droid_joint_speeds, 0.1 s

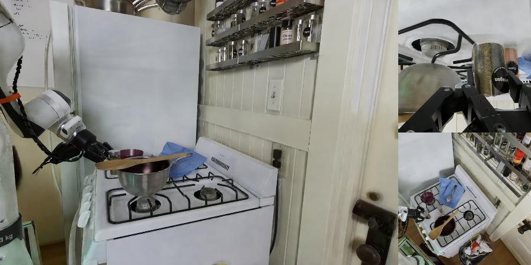R joints 3 -18 53 -157 -51 123 135, 342 166 83, 58 -58 -57, 70 71 0, 42. Camera 62 -640 340, 64 75 -16, 76 -65 4

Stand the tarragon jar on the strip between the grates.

[-0.02, 0.11, 0.02, 0.00, -0.08, -0.03, 0.11, 0.98]
